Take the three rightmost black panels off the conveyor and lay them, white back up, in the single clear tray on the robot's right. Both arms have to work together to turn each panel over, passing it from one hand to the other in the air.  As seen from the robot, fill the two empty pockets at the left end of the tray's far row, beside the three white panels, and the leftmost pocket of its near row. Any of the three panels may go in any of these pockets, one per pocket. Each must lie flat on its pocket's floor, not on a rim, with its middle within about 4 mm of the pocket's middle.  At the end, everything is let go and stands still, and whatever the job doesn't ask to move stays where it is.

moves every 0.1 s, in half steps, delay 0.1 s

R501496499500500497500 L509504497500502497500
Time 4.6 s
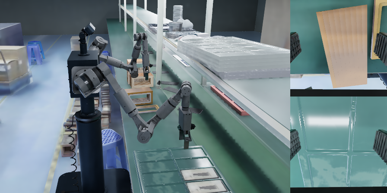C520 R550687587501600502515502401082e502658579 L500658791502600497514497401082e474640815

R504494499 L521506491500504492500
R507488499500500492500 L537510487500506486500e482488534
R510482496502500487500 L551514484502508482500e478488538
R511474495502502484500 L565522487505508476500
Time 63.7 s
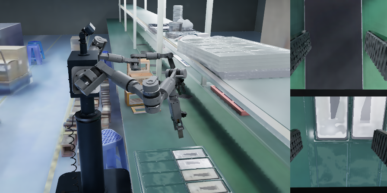C520 R544671587519598502514500401079e507598516 L576698822535591477446500416064e477623823

L500488500500500500517
L499494501500500500517
L500496500500500500513
hold
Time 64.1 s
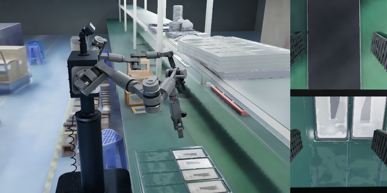C520 R544671587519598502514500401079e507598516 L576696822535591477446500416078e477622824

hold
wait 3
L500506497499502501500
L499514493496502501500
L500514489494500503500
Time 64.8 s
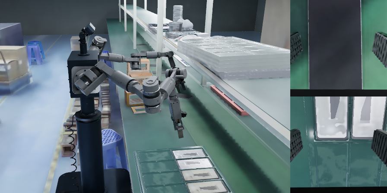C520 R544671587519598502514500401079e507598516 L576696822534591477445499416080e477622823

L499514490
L502506493
hold
hold
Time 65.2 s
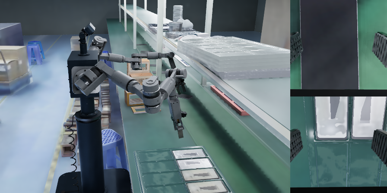C520 R544671587519598502514500401079e507598516 L576698821533591475445497416080e479622821

hold
L504510507499498501500
L508518514497496503500
L507520507
L506518497
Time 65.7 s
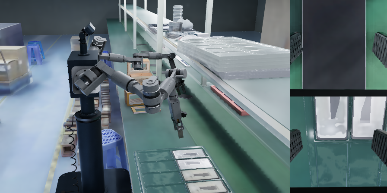C520 R544671587519598502514500401079e507598516 L577701823532591474447495415080e482621818

L500516497497500500500
L500510497
L500506497497500503500e527478468
L499506496e530472462
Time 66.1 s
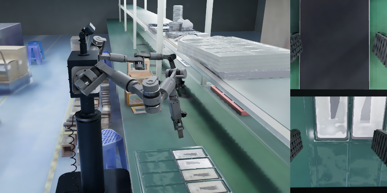C520 R544671587519598502514500401079e507598516 L577704822532591473447493415081e485619814

L502502493499500501500
L497502491
L497502491
L496504493497500500500
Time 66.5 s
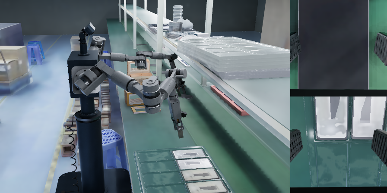C520 R544671587519598502514500401079e507598516 L577704822532591473447493415083e488616810

L496504496
L496504499
L497504497e506498492
L497504497e509496489
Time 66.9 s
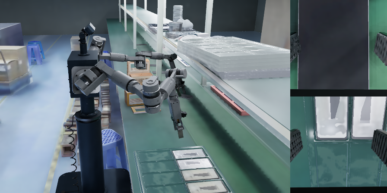C520 R544671587519598502514500401079e507598516 L577704822532590472447493415083e487617812

hold
L499502496
L499502496
L499502496
L499504496
L499504496
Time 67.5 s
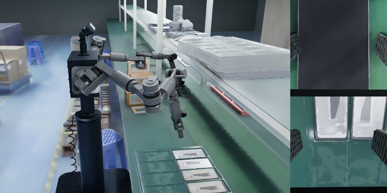C520 R544671587519598502514500401079e507598516 L577704822532590472447493415083e488616810

L499502496
L497502494
L499502496
L507498504507500496500
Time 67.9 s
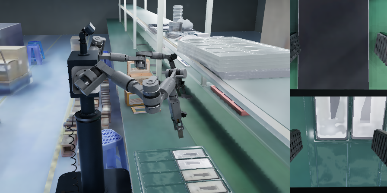C520 R544671587519598502514500401079e507598516 L577704822532590472447493415083e487617812

L497502497510500496500
L489508491516502493500e416538600
L486510505514504495500
L497508514507502496500
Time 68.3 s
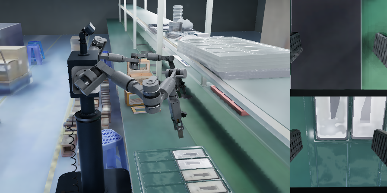C520 R544671587519598502514500401079e507598516 L577704819536591478446501416080e477621823

L504504510
L504502513
L505500511
L505500511
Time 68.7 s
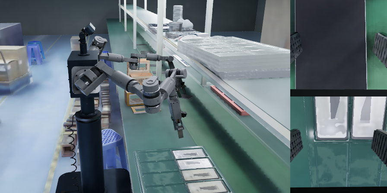C520 R544671587519598502514500401079e507598516 L578704821537591479446502416080e477622824

L505502511
L505502511
L504500507499498501500
L500500500500500500500
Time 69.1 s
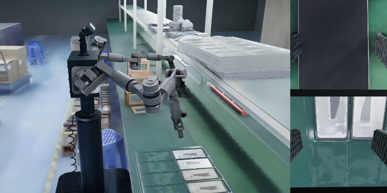C520 R544671587519598502514500401079e507598516 L578704823536591479446502416081e478621822

L500500500
L497506508
L500502506
hold
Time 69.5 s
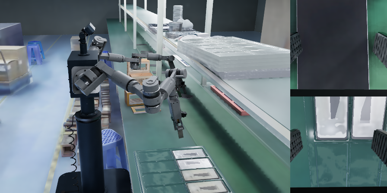C520 R544671587519598502514500401079e507598516 L579704823537590478445501416081e479621821

hold
L499502501500498503500
L499502501499498504500
L500502503
L501504501
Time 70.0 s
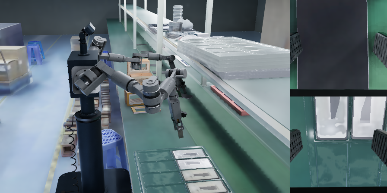C520 R544671587519598502514500401079e507598516 L579704823535591477446500416081e480620820

L499504501
hold
L499502504
L500502503
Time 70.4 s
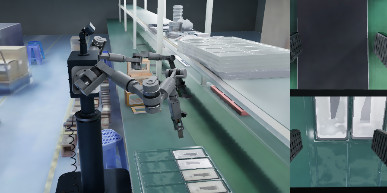C520 R544671587519598502514500401079e507598516 L579704823535591477446500416081e481620819

hold
L499502504500500500492
L499502504500500500492
L497502506501498499493
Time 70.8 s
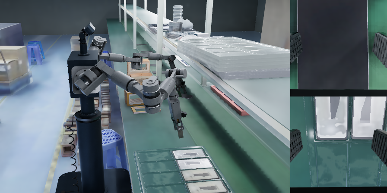C520 R544671587519598502514500401079e507598516 L579704823535591477446500416077e481620819

hold
L496504501
hold
hold
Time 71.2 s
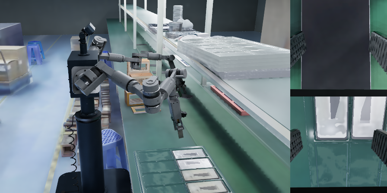C520 R544671587519598502514500401079e507598516 L579704823537590478447501415073e479620821

hold
L497500500
L497494500
L499490501
L499486501e503492500
L500490500
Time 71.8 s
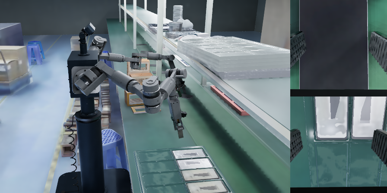C520 R544671587519598502514500401079e507598516 L578703823536591478447500415073e479620822

hold
hold
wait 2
L500494500
L500488500
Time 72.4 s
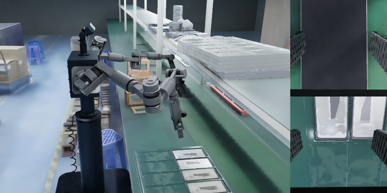C520 R544671587519598502514500401079e507598516 L578702823535591478447500415073e479620822

L500482500500500500493
L500480500500500500493
L501480501500500500495
L501482501
